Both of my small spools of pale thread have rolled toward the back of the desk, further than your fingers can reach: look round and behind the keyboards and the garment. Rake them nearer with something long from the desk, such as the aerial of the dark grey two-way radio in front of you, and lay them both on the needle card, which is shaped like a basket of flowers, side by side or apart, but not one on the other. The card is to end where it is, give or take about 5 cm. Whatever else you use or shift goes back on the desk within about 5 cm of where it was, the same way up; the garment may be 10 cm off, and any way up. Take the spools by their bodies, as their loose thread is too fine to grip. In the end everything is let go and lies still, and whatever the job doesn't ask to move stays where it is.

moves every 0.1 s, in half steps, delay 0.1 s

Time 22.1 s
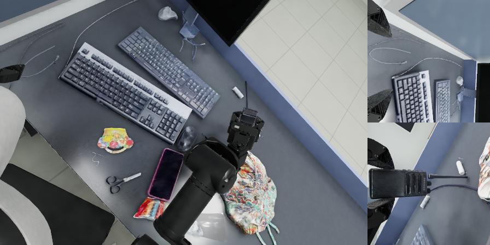C561 R626672336555542572418542538052e535659228 L441672354545558568583500445092e361657259

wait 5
R504478498
R504456500
R515454508
R523472515
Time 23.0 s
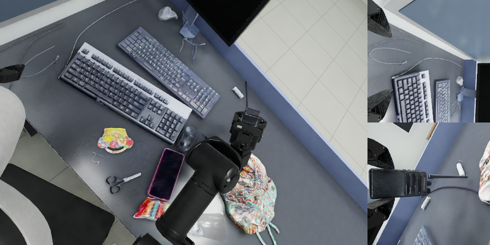C561 R627668335555542572418542539052e537658229 L441672354545558568583500445092e361657259

R527494514
R527496514
R519494511
R518496509
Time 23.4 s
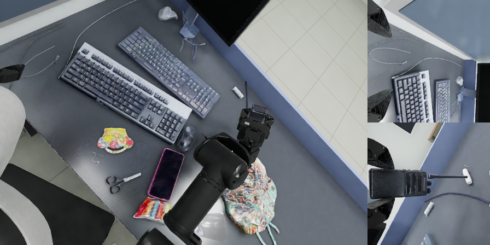C561 R632666338555542572418542539052e540656231 L441672354545558568583500445092e361657259

R521498512
R529498513
R529498513
R529496513
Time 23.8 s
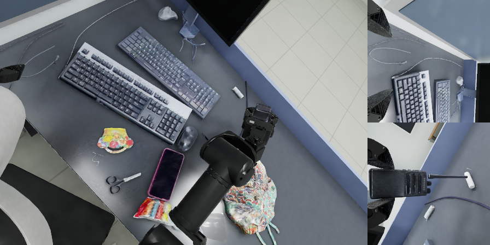C561 R637666340555542572418542538052e543653234 L441672354545558568583500445092e361657259

R528496511
R529496513
R529498513
R529498513
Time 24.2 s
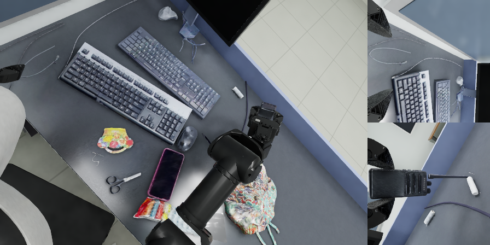C561 R642666342555542572418542538052e546650237 L441672354545558568583500445092e361657259

R528496511e511484526
R525502510e506486526
R523510511
R520514508
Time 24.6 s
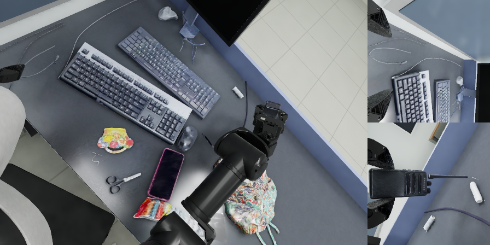C561 R647667344555542572418543538052e548648240 L441672354545558568583500445092e361657259

R510516502
R500518500
R497524499
R496522500
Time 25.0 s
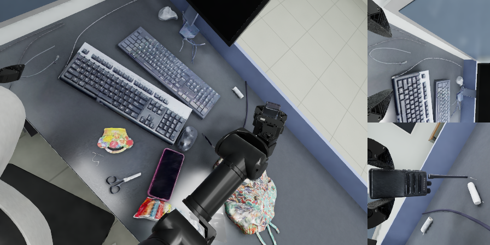C561 R649670344555541572418543538052e548647241 L441672354545558568583500445092e361657259

R493510499
R490500498
R485498496
R485498496
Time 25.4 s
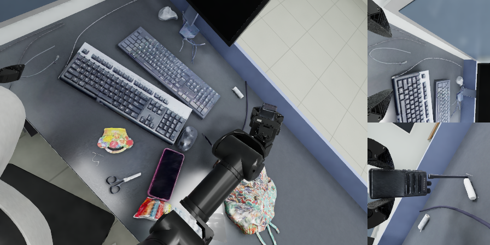C561 R647672344555542572418542538052e547648241 L441672354545558568583500445092e361657259

R483500497
R485498496
R487498497
R488498499
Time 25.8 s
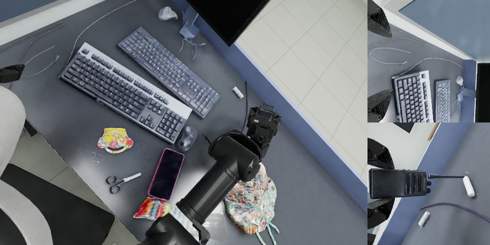C561 R645672343555542572418542538052e545650239 L441672354545558568583500445092e361657259

R490500498
R490500498
R492500497
R493498499
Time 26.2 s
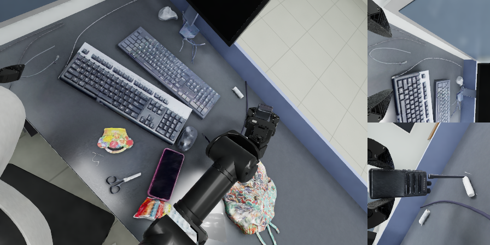C561 R643672343555542572418542538052e544651239 L441672354545558568583500445092e361657259

R493498499
R493498499
R493498499
R493498499
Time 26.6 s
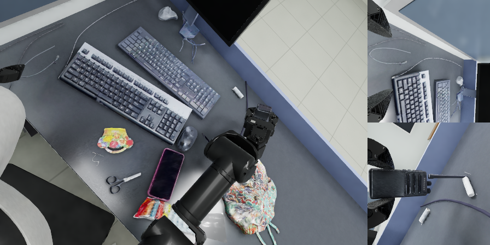C561 R642672342555542572418542538052e543652238 L441672354545558568583500445092e361657259

R493498499
R493500499
R493500499
R493500499
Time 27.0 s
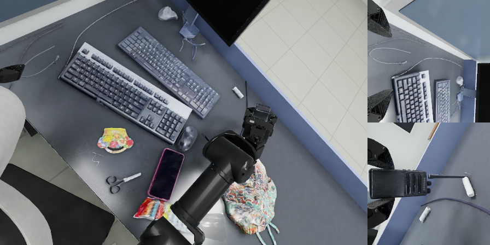C561 R640672342555542572418542538052e543653237 L441672354545558568583500445092e361657259

R493498499
R495498498
R496498500
hold
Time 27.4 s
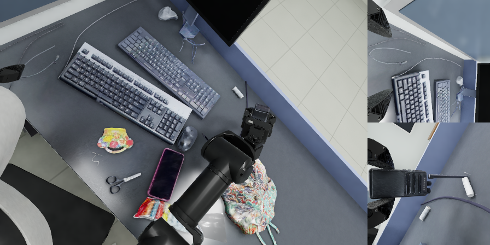C561 R639672342555542572418542538052e542653237 L441672354545558568583500445092e361657259

hold
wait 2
R500476504
R504452507
R501452520
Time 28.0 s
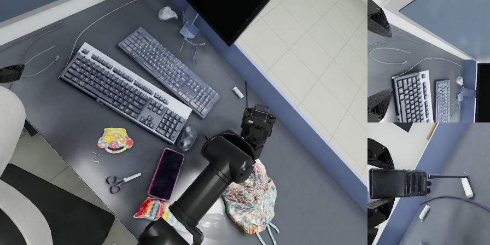C561 R639671342555543572417541538052e542653237 L441672354545558568583500445092e361657259

R495472527503498496490
R488496530
R489502532502498499490
R489498532504498498490
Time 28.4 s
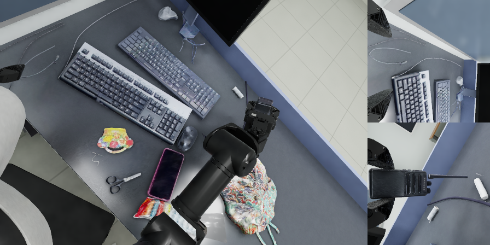C561 R638666346555541573418542538052e543651240 L441672354545558568583500445092e361657259

R488498530504498498490
R488500530
R489500532504498498490e504494509
R487500533e505494506
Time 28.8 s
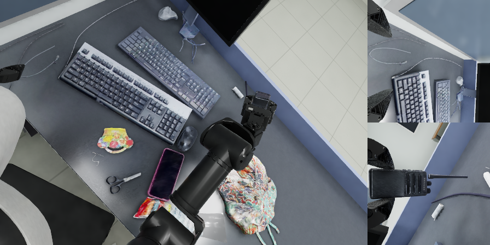C561 R636666352555539574418542538052e542651243 L441672354545558568583500445092e361657259

R490502529501498497490
R490498529503498496490
R488498530
R489502528
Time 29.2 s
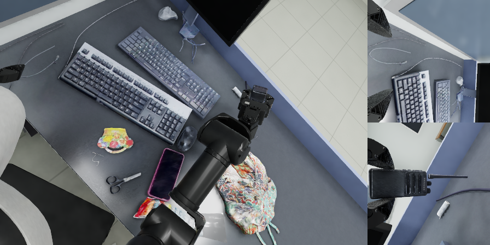C561 R634666358555536575418543539052e542650245 L441672354545558568583500445092e361657259

R489500528502498499490
R490498529504496498490
R488502530
R488502530502498499490
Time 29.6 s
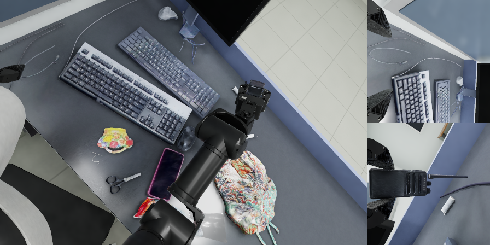C561 R632666363554535577418543538052e542649248 L441672354545558568583500445092e361657259

R487498533503498496490
R487500533
R490502525502498499490
R489498528
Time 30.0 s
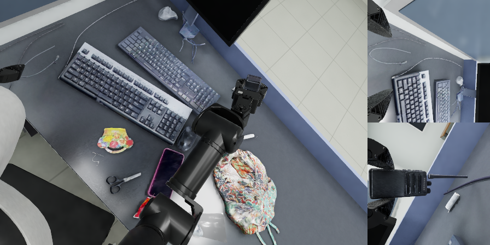C561 R630666369554533578418544538052e541647251 L441672354545558568583500445092e361657259

R491498527504500498490
R487498533
R486502531504498498490
R486500531
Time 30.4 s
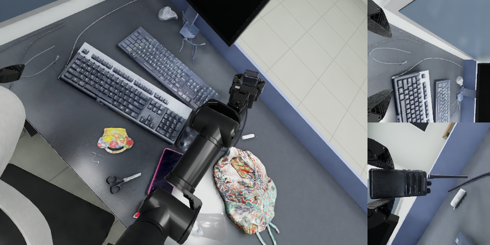C561 R628666374554530579419544538052e540646255 L441672354545558568583500445092e361657259

R488500530502498499490
R489498528
R491498527504498498490
R490500529
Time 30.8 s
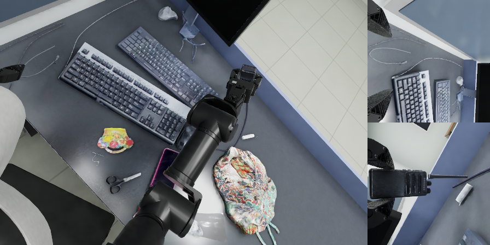C561 R626666379553529580419544538052e540644258 L441672354545558568583500445092e361657259

R488504530502498499490
R487498533503496496490
R486498531
R487502529
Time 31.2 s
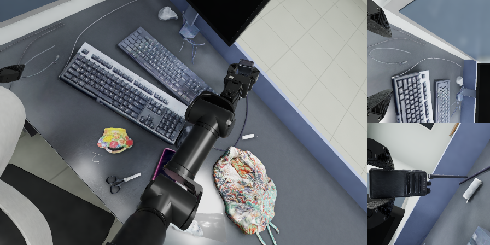C561 R624667384552526581419545538052e540641261 L441672354545558568583500445092e361657259

R490498525502498499490
R494506519
R495520513
R494522510
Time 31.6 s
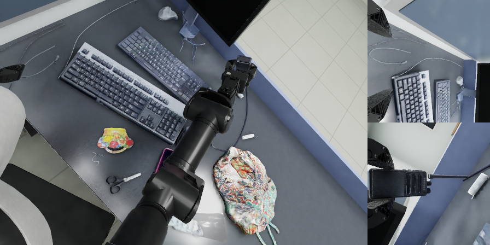C561 R623668388552525582419545538052e540638265 L441672354545558568583500445092e361657259

R494520505502500499490
R497522504
R497528499
R493512495
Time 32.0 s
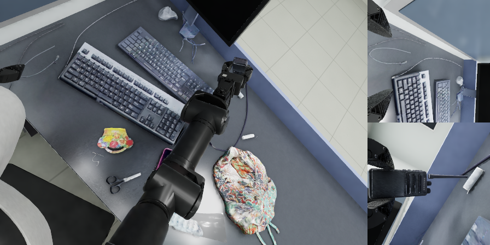C561 R622673389552524582419545538052e540636266 L441672354545558568583500445092e361657259

R487498491
R488498493
R488502493497500504490
R488498490495500504490
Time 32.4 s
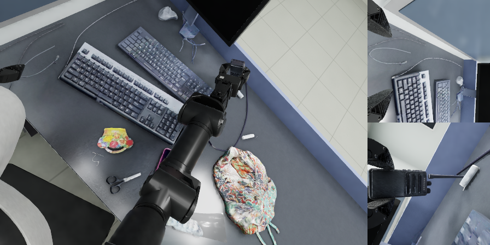C561 R620674388552525582419545538052e538640264 L441672354545558568583500445092e361657259

R485494492496498502490
R487496491496500502490
R488496493495500503490
R487494495e503508487
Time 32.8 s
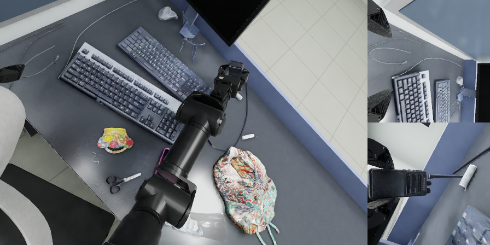C561 R618674385552529580418544536052e537643261 L441672354545558568583500445092e361657259

R490496498498500501490e507506488
R493500495
R491496495496498502490
R493498495
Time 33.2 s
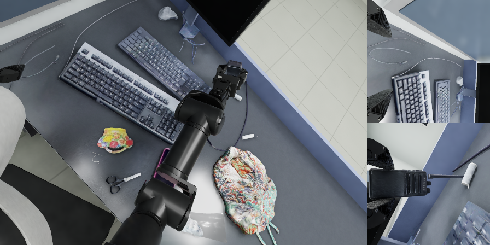C561 R616673385551532580417544535052e537644260 L441672354545558568583500445092e361657259

R496496495
R494500496496500502490
R494500496
R495496498
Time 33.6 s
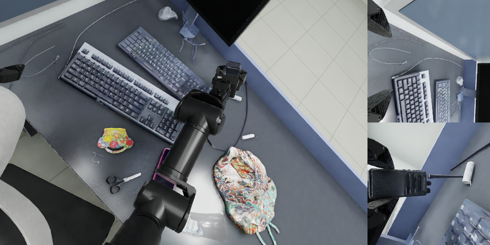C561 R615673383550534579417543534052e537645259 L441672354545558568583500445092e361657259

R495498498
R495500498498500501490
R493498499
R491496500498500501490
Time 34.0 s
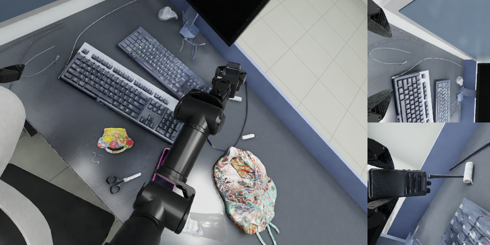C561 R614673383550535579417543534052e536646258 L441672354545558568583500445092e361657259

R491498500
R493498499496498502490
R493498499
R495496498
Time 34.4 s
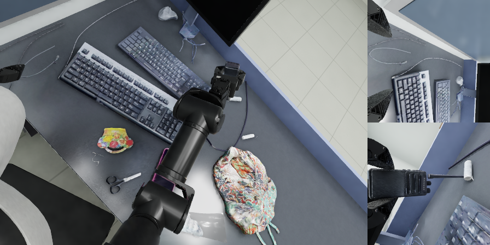C561 R613673382550537578416543533052e536646258 L441672354545558568583500445092e361657259

R497496499
hold
hold
hold
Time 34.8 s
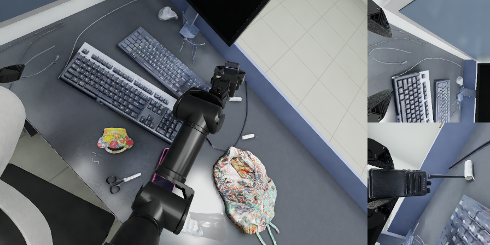C561 R612673382549537579416543533052e536646258 L441672354545558568583500445092e361657259

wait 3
R513500503
R524500508
R529500510
R521498507
R514500502
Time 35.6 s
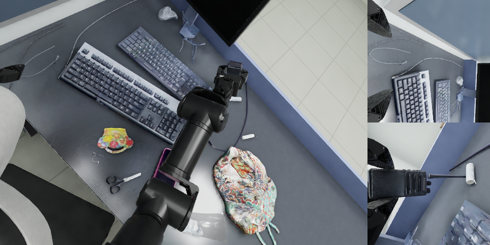C561 R616672383549537579416543532052e538643260 L441672354545558568583500445092e361657259

R513500498
R508502494
R506500490
R502500481
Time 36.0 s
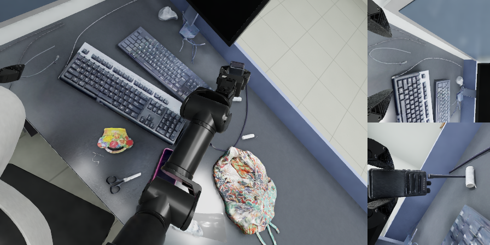C561 R618672383549537579416543532052e539643260 L441672354545558568583500445092e361657259

R503502474497502504490
R503502474
R502498481
R504500480
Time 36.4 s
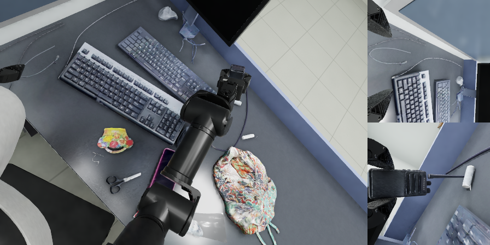C561 R618672379549539578415543532052e539645257 L441672354545558568583500445092e361657259

R504504480498500501490
R505502482
R504500485
R504500485498500501490
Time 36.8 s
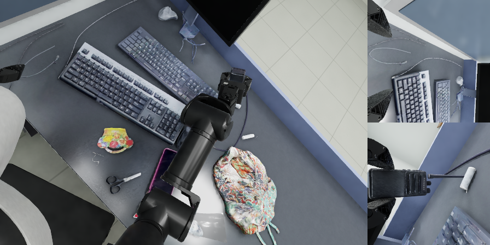C561 R618672376549539578415543532052e539647254 L441672354545558568583500445092e361657259

R502502486
R504498489
R502502490499502503490
R504502489
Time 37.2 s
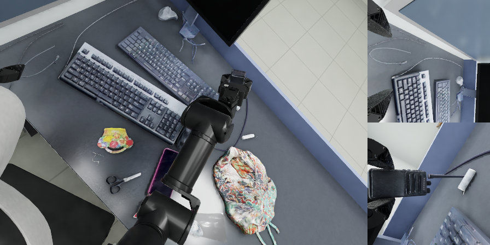C561 R618672374549541577415542531052e539648252 L441672354545558568583500445092e361657259

R503498492
R503500492
R503502492
R503502492
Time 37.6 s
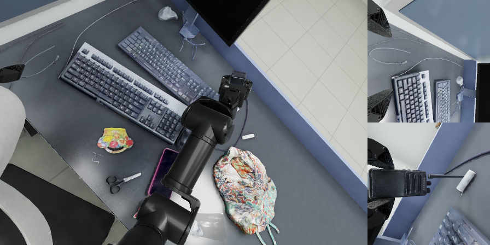C561 R618672372549541577415542532052e539648252 L441672354545558568583500445092e361657259

R502502490498500501490
R504500489
R503500492
R501502493
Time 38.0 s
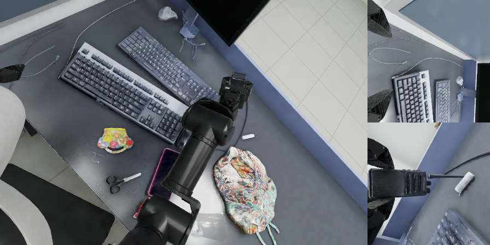C561 R618672371549542577415542531052e540649251 L441672354545558568583500445092e361657259

R503502492
R505500491
R505500491
R503502492
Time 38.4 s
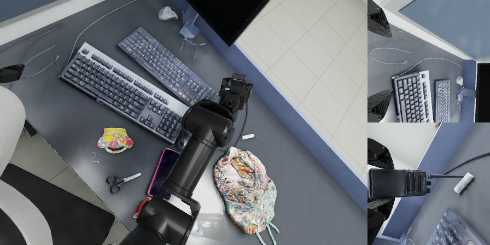C561 R618672370548542577415542531052e540649250 L441672354545558568583500445092e361657259

R502502495
hold
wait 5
R496500511
R493500521
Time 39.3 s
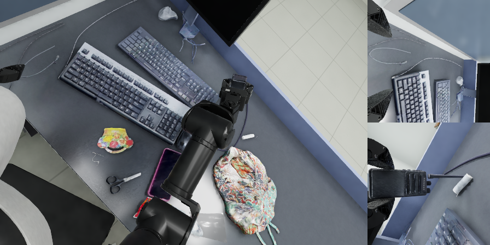C561 R619672369549542577415542531052e540649250 L441672354545558568583500445092e361657259

R487498533
R485498534
R485498525
R486498518
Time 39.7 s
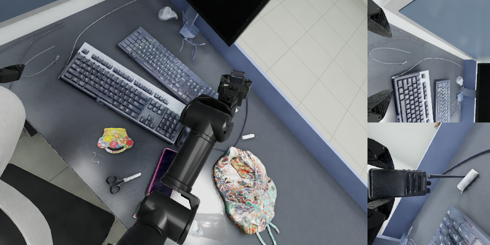C561 R617672374549542577415542531052e539648253 L441672354545558568583500445092e361657259

R487500506
R488500499
R484500490
R479500484
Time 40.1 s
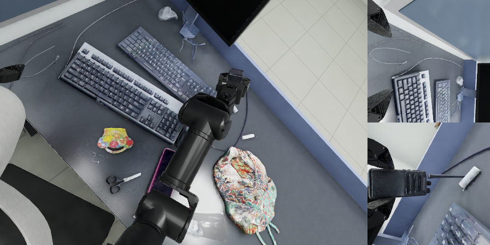C561 R615672374549542577415542532052e538648253 L441672354545558568583500445092e361657259

R476502478
R479500479
R479500479
R479500479
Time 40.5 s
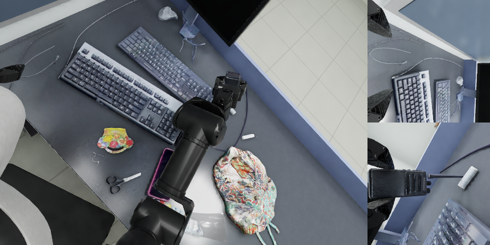C561 R612672370549542577415542531052e536652249 L441672354545558568583500445092e361657259

R479502479
R479502479
R486500489
R488500490
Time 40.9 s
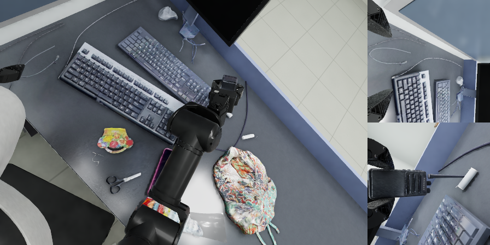C561 R608672366549542577415542531052e534655245 L441672354545558568583500445092e361657259

R487500486e501506484
R484502486e502506481
R487500486
R486500489
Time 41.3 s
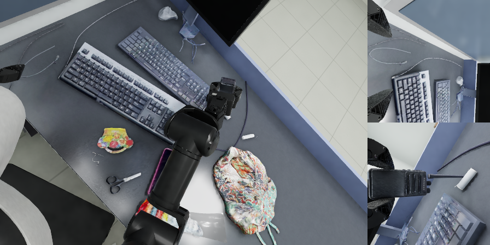C561 R606672363549542577415542532052e534656242 L441672354545558568583500445092e361657259

R488500490
R489500492
R492500493
R492500493
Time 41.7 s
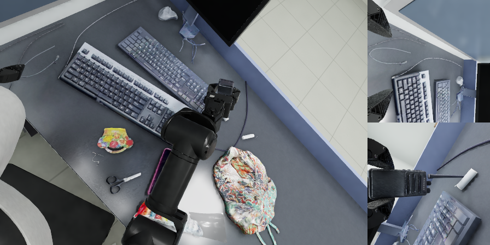C561 R604672361549542577415542531052e533657239 L441672354545558568583500445092e361657259

R492500493
R493500495
R495500494
R495500494
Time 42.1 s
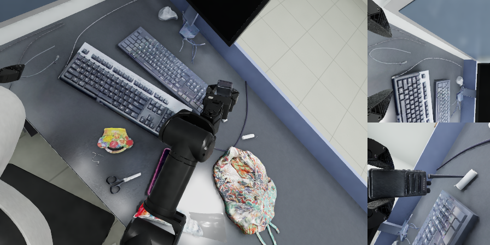C561 R603672360549542577415542531052e532658238 L441672354545558568583500445092e361657259

R495500494
R496500495
R496500495
R496500495
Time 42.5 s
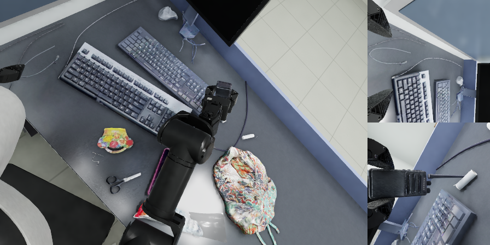C561 R602672358549542577415542531052e532658237 L441672354545558568583500445092e361657259

R496500495
R496500495
R496500495
R496500495
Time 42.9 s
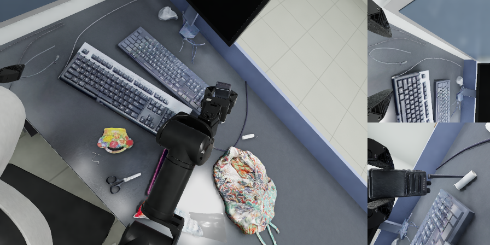C561 R601672357549542577415542531052e532659236 L441672354545558568583500445092e361657259

R496500497
R496500497
R496500497
hold
